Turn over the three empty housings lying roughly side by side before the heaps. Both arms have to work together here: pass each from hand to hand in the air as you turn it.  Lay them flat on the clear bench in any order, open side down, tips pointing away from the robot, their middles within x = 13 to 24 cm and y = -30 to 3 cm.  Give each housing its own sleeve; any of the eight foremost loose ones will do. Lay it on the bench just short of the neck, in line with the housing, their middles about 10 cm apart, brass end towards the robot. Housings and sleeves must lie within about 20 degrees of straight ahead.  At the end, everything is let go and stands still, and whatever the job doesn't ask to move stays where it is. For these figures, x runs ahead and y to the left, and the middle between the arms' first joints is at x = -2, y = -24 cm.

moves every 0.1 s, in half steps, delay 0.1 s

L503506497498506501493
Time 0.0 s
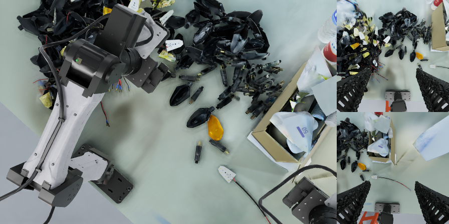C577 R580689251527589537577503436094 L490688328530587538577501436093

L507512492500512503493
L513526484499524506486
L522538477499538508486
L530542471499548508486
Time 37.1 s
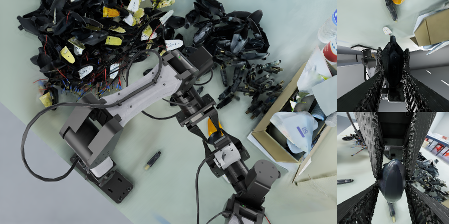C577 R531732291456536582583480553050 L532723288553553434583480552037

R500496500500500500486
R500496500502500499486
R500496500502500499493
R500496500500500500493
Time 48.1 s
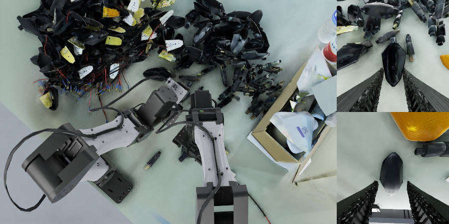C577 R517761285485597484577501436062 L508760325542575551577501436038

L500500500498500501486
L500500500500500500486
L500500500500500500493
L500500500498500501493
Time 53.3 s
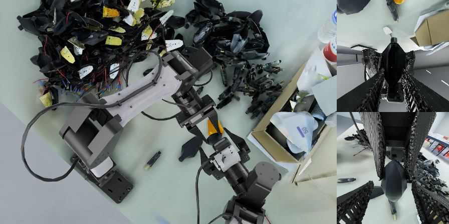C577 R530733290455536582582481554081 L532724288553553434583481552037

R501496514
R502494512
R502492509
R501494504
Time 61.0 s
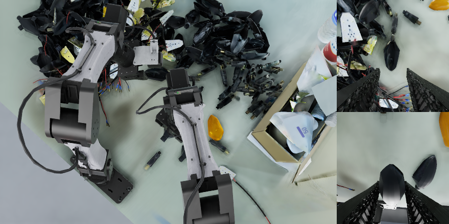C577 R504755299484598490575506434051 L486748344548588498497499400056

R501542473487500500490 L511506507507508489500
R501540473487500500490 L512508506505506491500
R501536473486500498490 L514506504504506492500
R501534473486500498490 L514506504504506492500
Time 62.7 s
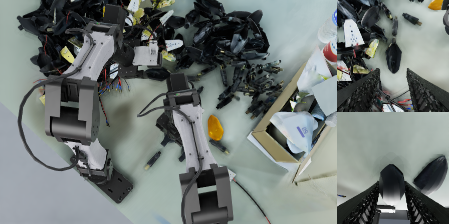C577 R504761297484598485575502434051 L487749345552586499494503400056

R502498496
hold
hold
hold
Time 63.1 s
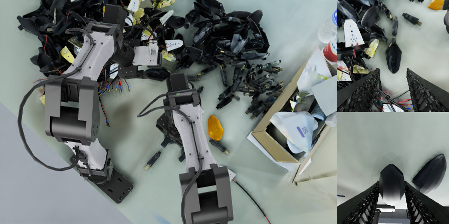C577 R504761296485598484575501434051 L487749345552586499494503400056

hold
hold
R500500503503500500514 L503514497
R500500503503500500513 L506526495498498501500
R500500503502500499509 L509538495
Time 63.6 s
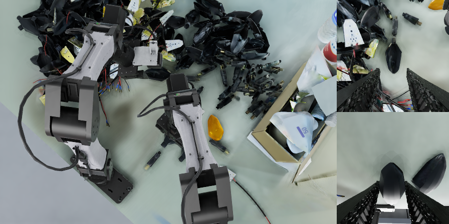C577 R504761296485598484575501434062 L487750344552586499494502400056

L510540500501496502500
L512534506
L512526508
L510522510
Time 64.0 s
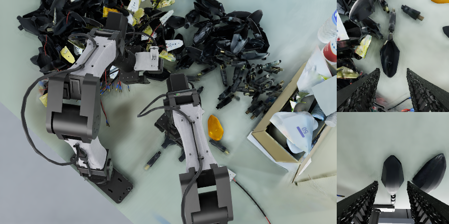C577 R504761296485598484575501434062 L488757343552586498495501400056

L508516509
L508516507
L508518507
L507520505
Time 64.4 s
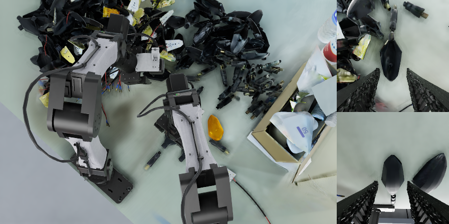C577 R504761296485598484575501434062 L489759344552585499495502400056

L505518503
L504510505
L504508505
L502506506
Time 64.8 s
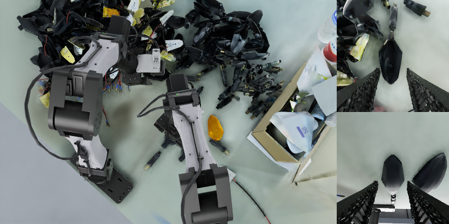C577 R504761296485598484575501434062 L489760343552585499495502400056

L504508505
L502506506
L501506504
L498506504
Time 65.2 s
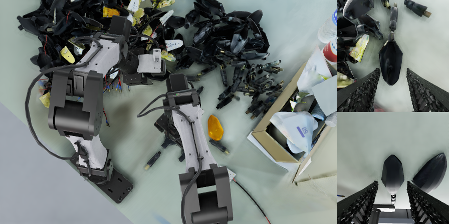C577 R504761296485598484575501434062 L490760344552585499495502400056

L497504503
L496504501
L496504501
L496504501
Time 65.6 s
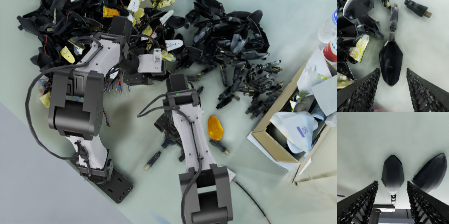C577 R504761296485598484575501434062 L490760344552586499495502400056

L496504501
L496504501
L497504500
L497504500
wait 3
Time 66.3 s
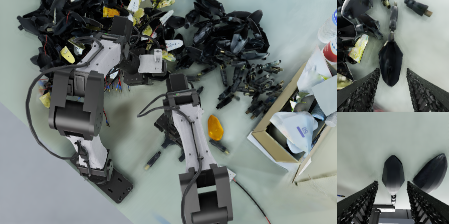C577 R504761296485598484575501434062 L490760344551586500495502400055

hold
L500502500498498501493
L500502500498498501493
L499500498497498500486
L499500496497500500486
L501496494499500498486
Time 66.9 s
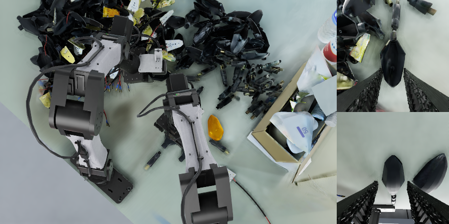C577 R504761296485598484575501434062 L489761344550587500496503400038

L502492496499500496486
L502492496497500497486
L502492496497500497493
L502492496500500497493
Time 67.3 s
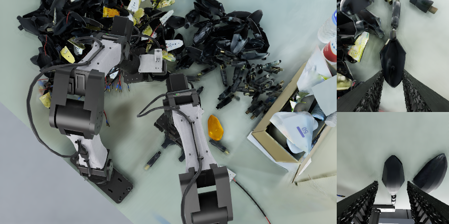C577 R504761296485598484575501434062 L489761344550587500496502400037

L508490494500500497493
L513486494
L526472487
L536458484
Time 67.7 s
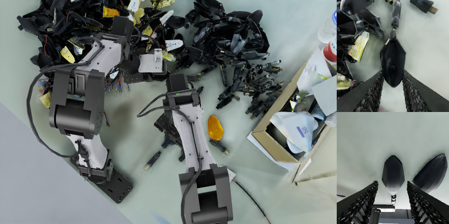C577 R504761296485598484575501434062 L490761344550587500497501400037

L544434478499500498490
L545414476
L540412476494492502490
L536416481487484506490
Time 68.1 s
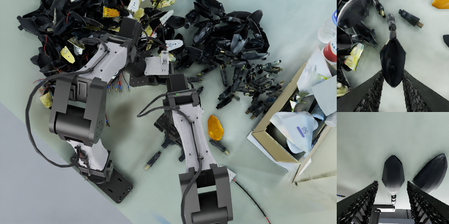C577 R504761296485598484575501434062 L495755338549587496497497400037

R500488500 L533430481479476509490
R499478498 L531442475472472513490
R502456499503498500500 L530450468467468516490
R503434497 L529452466465468518490
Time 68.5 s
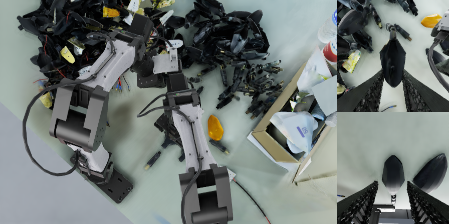C577 R504760296485598484575501434062 L500749334545589489510483402037

R511424494513490500519 L529458466464466519490
R517420489522484498519 L527464463462466520490
R527430483531474493510 L527470463459466520490
R537450483537468488500 L525472461459466520490
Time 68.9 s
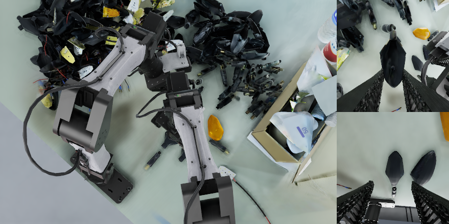C577 R504751295484598492578507437081 L504745328539590479527467410037

R539470491541464487500 L527470460459466520490
R539474504547462488500 L530466461458466518490
R540470514552462489500 L533464458458466518490
R540466521557462488500 L536464456457464517490
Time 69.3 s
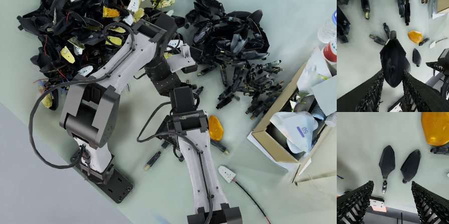C577 R509748289489599507588513455081 L507743323532589467548454425037

R543462525557462488500 L536462453456464515490
R545462528558464486500 L539462453454466514490
R545462528558464486500 L540460455454466514490
R541460526558462486500 L539460453454466514490
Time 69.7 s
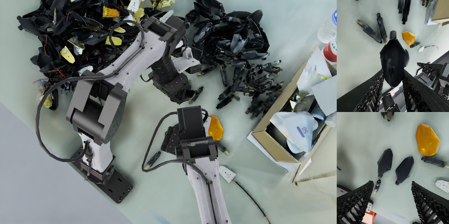C577 R513746287489596524594518471081 L510741317531584456562447442037

R540456527558462486500 L539458450454466514490
R538454528560462485500 L539456450454464514490
R535454528560462488500 L542456453454464514490
R533452525560460488500 L542456453453464515490
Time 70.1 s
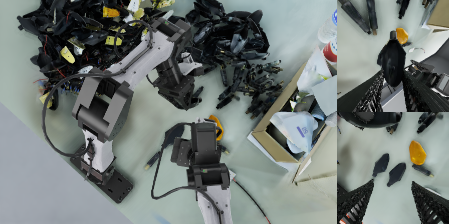C577 R519743285489590543598517490081 L514738311532578445575444465037

R529448526560458488500 L542458456453466515490
R524446524562456488500 L540456455453466515490
R523444522562456488500 L543456455453466515490
R522444521562454488500 L542454453453464515490
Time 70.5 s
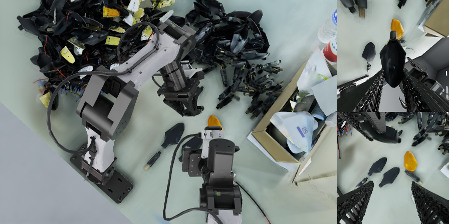C577 R525741284484580558599514508081 L518735305535569437584447489037

R521440519561454487500 L542456453451464516490
R519438518563452485500 L539458450450464517490
R517438515564452484500 L537462447447464517490
R514438512564452484500 L534462447447466517490
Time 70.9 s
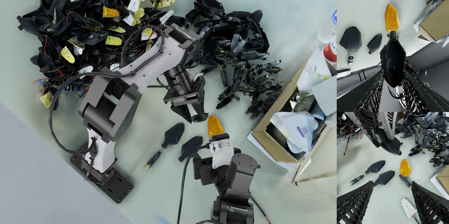C577 R530738283476567570596507526081 L523732299541559430588455513037

R512438508566450483500 L538458451450466515490
R512436506566450483500 L540454455454464514490
R508440507563452483500 L541454459458464511490
R502446509560454482500 L541450462461466509490
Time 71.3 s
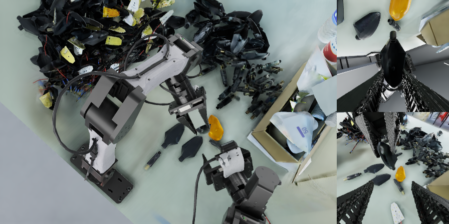C577 R535734282466552579591496541081 L526731292546547425589473537037

R488462523548462487500 L537450473471472503490
R481476531540470489500 L533454481478478498490
R481476528531480491500 L526460487485486494490
R483476527525486490500 L519464492491492492490
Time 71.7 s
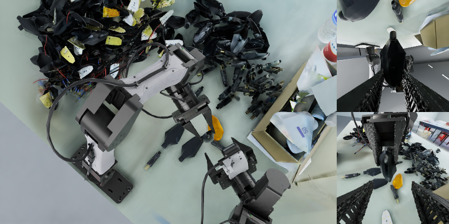C577 R534733285458542581585488551081 L530728289552541425585484551037

R483478527522488492500 L515468493495496491490
R486484527518492493500 L512468493498498488490
R489488524515494496500 L512470493498498488490
R492486522515496496500 L511470491500498487490
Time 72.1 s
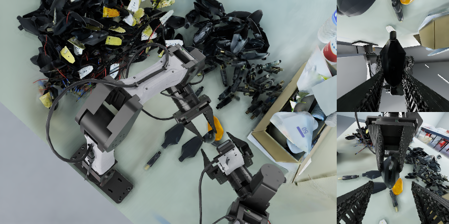C577 R532733288455539580583485554081 L530728289553540425584485552037

R496488524512500496500 L509474492500500490490
R498490522512500496500 L505482496502500493490
R501490520510502497500 L503492500
R505488516512502496500 L501496502
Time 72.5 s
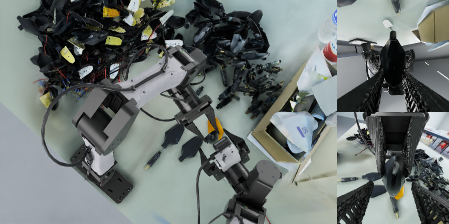C577 R530734290454538580582484555081 L531725288555537425583482552037

R504486512511502494500
R503486510509502495500
R503488507509500495500
R505488509509500495500
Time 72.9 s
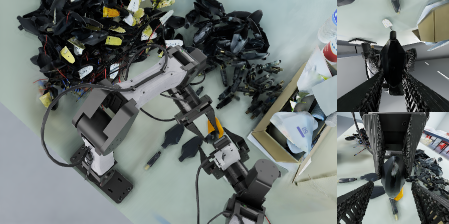C577 R530733290455538581582483554081 L531724288555537426583482552037

R505488506507500497500
R504492505506500498500
R503496503
hold
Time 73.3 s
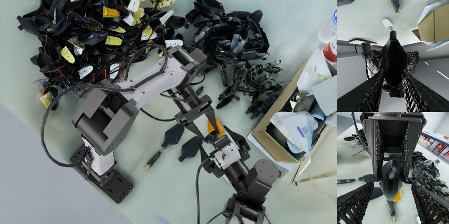C577 R531732291455536582582480554081 L531724288555537426583482552037

hold
hold
hold
hold
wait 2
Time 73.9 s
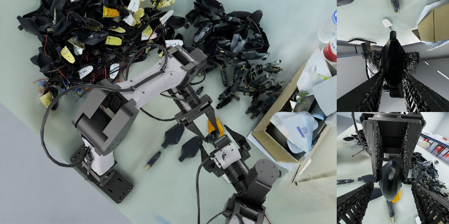C577 R531732291455536582582480554081 L532724288555537426583481552037

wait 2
R499502498500500500493
R499502498500500500493
R499500498500500500486
R500498500500500500486
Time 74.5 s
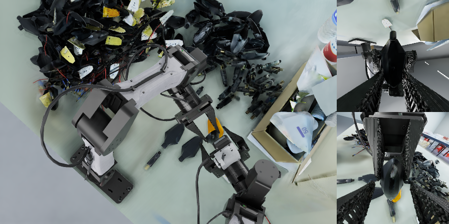C577 R530732291455536582582480554070 L532724288555537426583481552037

R501496502500500500486
R500496500500500500486
R500496500500500500486
R500498500500500500486
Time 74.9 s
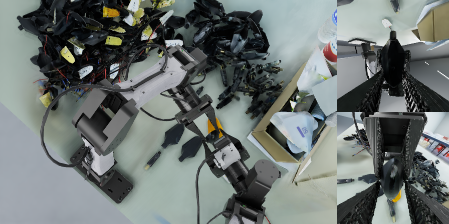C577 R530732291455536582582480554048 L532724288556538426583480552037

R501498502500500500486
R501498502500500500486
R500496500500500500493
R498498501500500500493
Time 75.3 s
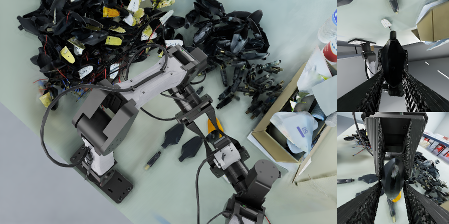C577 R530732291455536582582480554047 L532724288556538426583480552037

R500498500500500500493 L499502498498500501525
L499502498498500501525
L499502498498500501516
hold
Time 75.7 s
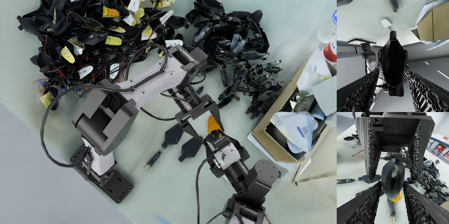C577 R530732291455536582582480554047 L532724288556538426583480552060

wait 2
L494504505
L489508512
R503494497 L480514526503502503493
R505492493 L471520541507504502493
R502492490496504501490 L463526556520508502486
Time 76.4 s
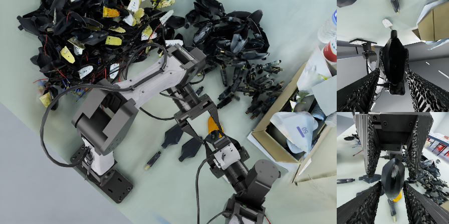C577 R530733291455537581582481554047 L530724290555539426583479551054

R501490489491510502490 L456532556528512503486
R489496496480518504490 L452532552537518504486
R482506507471526505490 L451532550542522505490
R474514516462530507490 L449534551545522505495
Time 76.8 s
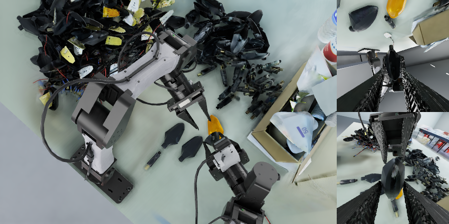C577 R528731289458541581585486551047 L525726299552552432585470542034

R479520519458538508490 L447534553546524506500
R485522520457542507490 L447532555548524505500
R485524520457544507490 L448528557552524504500
R487528518454546506490 L447524558554524503500
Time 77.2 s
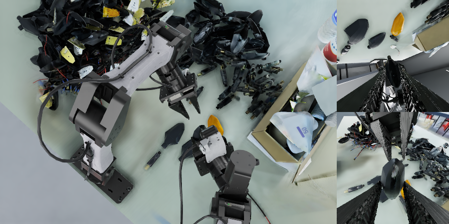C577 R520732293467557576592500540047 L517731307543568441590465525033

R488534517452546508490 L449522561557524500500
R488538514451546506490 L453520569560524498500
R487538513451546506490 L454522573561524499500
R486536511453544505490 L454524573561524499500
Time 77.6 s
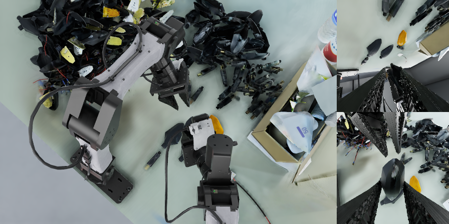C577 R515735296475570567596511525047 L511732313538580454592461509033

R485536510453544505490 L454528573561524499500
R483536508451544503490 L451530570560524501500
R482536507451542503490 L450532571558524502500
R480538504451542503490 L451532576561524502500
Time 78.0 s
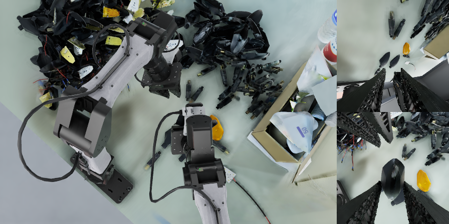C577 R510737300482582554598518505047 L505734321535589472591461489033

R480538498450540502490 L453530579561526502500
R479540496450540502490 L454528580564526503500
R479540494450540502490 L457524584564526503500
R478540489449538500490 L455522585564524503500
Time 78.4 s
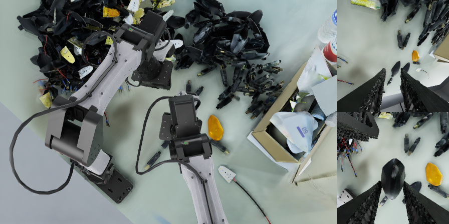C577 R504739304486591539596522484047 L498737329533594492589466471033

R477540488446538500490 L458520588565524501500
R476540486446536500490 L456518589567524503500
R475540482444536501490 L458514591568524502500
R473542476443534502490 L460510594569524503500
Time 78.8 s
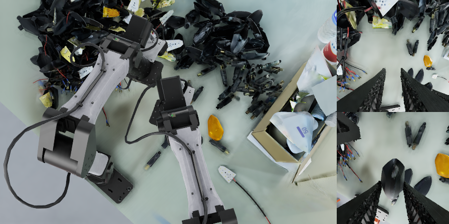C577 R499742308488597523591520463047 L491741336533594511586475455033

R470540473441534504490 L461508595569526503500
R466540471441532504490 L463504594569524503500
R465540466440532505490 L462500593567524503500
R470548463444528504490 L470494581559520504500
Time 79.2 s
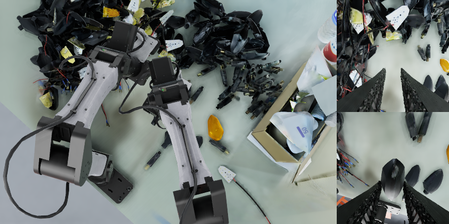C577 R494744312486599506583515445047 L485744344535589530581487443033

R477556459447524501490 L479488573552516501500
R488564456456514500490 L492486558540512501500
R493562459468508498490 L496484547530508499500
R498558463475504497490 L499484537524506498500
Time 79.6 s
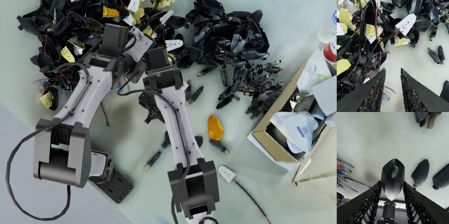C577 R492750312484598493576508436047 L483744350536584540577497437033

R499550467480502498490 L497488531520504499500
R501554469480500498490 L497490528517504499500
R499558473482500497490 L497492525516502497500
R498556478485500497490 L498492522513502497500
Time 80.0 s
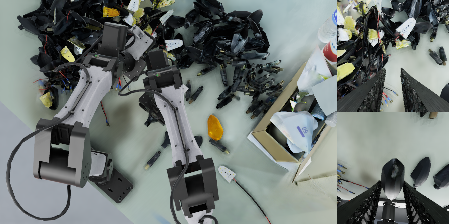C577 R492752311483598491576507435047 L482744351536583542577499436033

R499560480485500497490 L501492517510502497500
R500558477485500497490 L503490513509502498500
R500556477485498497490 L503494507
R500554477485498497490 L503498503
